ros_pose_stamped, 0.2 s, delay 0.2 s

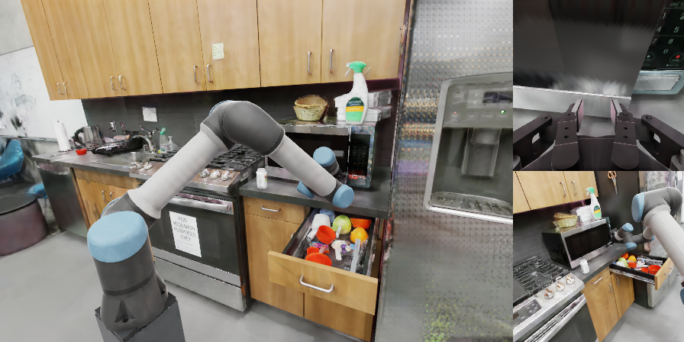R 883 -190 76, 81 11 -57, 14 -99 1, 33. Camera -204 -552 483, 76 57 -31, 59 -81 -6
pose: {position: {x: 0.8834, y: -0.1905, z: 0.0755}, orientation: {x: -0.885, y: -0.063, z: -0.460, w: 0.029}}
gripper: {position: 0.0334}

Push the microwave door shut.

pose: {position: {x: 0.8991, y: -0.1865, z: 0.0739}, orientation: {x: -0.885, y: -0.063, z: -0.460, w: 0.029}}
gripper: {position: 0.0335}
